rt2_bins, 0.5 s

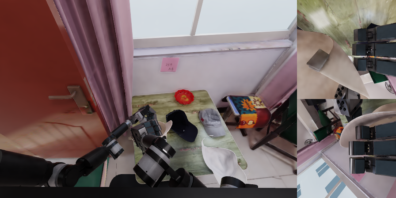R 365 -70 446, 45 -88 -13, -85 -47 25, 0, tips -113 -75 121, -89 -85 107, -57 -91 105, -34 -107 99. L 491 -42 311, -56 -63 -54, 78 -19 -59, 12, tips -110 72 125, -89 88 119, -65 105 118, -44 124 113. Base. Camera 43 -2 1076, 66 1 -75, 1 -100 0

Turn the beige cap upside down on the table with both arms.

0 128 127 126 127 128 128 255 127 129 129 130 130 128 128 128 128 128 128 128 128 128 128 127 128 128 255 127 129 127 127 129 125 134 118 117 135 116 116 128 128 128
